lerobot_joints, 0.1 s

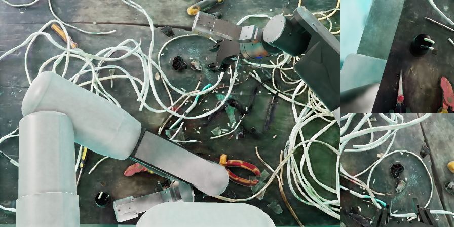R joints 52 36 -59 -84 16 49 53, 489 -63 93, 16 47 -87, 95 -32 0, 40. L joints -82 5 124 -112 26 -53 -70, 142 73 19, -9 32 -94, 96 27 -1, 24. Camera 111 50 1085, 23 -1 -97, -2 -100 0
{"right_j1.pos": 52.1, "right_j2.pos": 36.1, "right_j3.pos": -59.1, "right_j4.pos": -83.7, "right_j5.pos": 15.7, "right_j6.pos": 48.5, "right_j7.pos": 53.2, "right_grip.pos": 57, "left_j1.pos": -82.1, "left_j2.pos": 5.0, "left_j3.pos": 124.2, "left_j4.pos": -111.7, "left_j5.pos": 26.1, "left_j6.pos": -53.4, "left_j7.pos": -69.7, "left_grip.pos": 34}

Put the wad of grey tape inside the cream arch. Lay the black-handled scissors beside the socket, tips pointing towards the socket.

{"right_j1.pos": 52.2, "right_j2.pos": 36.3, "right_j3.pos": -58.9, "right_j4.pos": -84.0, "right_j5.pos": 15.8, "right_j6.pos": 48.4, "right_j7.pos": 53.3, "right_grip.pos": 58, "left_j1.pos": -83.1, "left_j2.pos": 4.5, "left_j3.pos": 124.7, "left_j4.pos": -111.8, "left_j5.pos": 26.3, "left_j6.pos": -53.0, "left_j7.pos": -68.9, "left_grip.pos": 0}
